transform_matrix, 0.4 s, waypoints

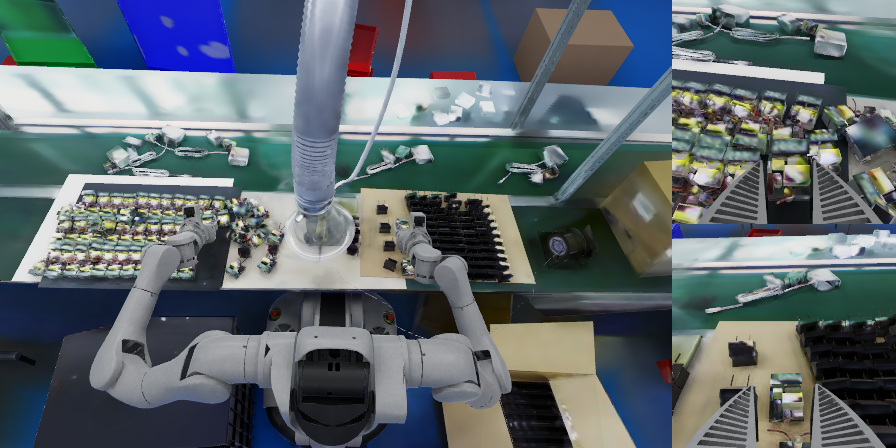R 560 -245 85, 77 0 -64, 0 -100 0, 54. L 560 444 70, 70 12 -70, 16 -99 0, 43. Camera -191 9 1245, 54 -1 -84, 1 -100 2
right matrix: 0.638 0.001 0.770 0.560 -0.001 -1.000 0.002 -0.245 0.770 -0.002 -0.638 0.085; gripper: 0.054
left matrix: 0.693 0.163 0.702 0.560 0.113 -0.987 0.117 0.444 0.712 -0.002 -0.702 0.070; gripper: 0.043

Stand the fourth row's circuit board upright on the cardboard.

right matrix: 0.639 0.002 0.769 0.559 0.001 -1.000 0.002 -0.244 0.769 0.000 -0.639 0.085
left matrix: 0.694 0.150 0.705 0.557 0.103 -0.989 0.109 0.441 0.713 -0.003 -0.701 0.080; gripper: 0.038
